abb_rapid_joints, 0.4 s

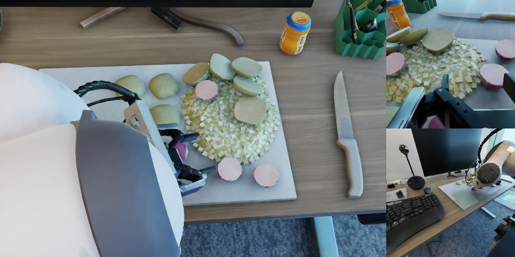R joints 26 41 -15 -119 -90 125 -14, 598 -83 72, 41 -82 -40, -91 -39 -14, 71. Camera 152 -2 861, 54 -7 -84, -3 -100 6
MoveAbsJ [25.6,41.3,-15.3,-119.3,-89.9,125.1,-13.6], vmax, fine, tool0;
g_MoveTo 71.0;

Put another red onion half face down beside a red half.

MoveAbsJ [25.3,42.6,-15.3,-120.1,-85.2,122.2,-8.1], vmax, fine, tool0;
g_MoveTo 70.6;
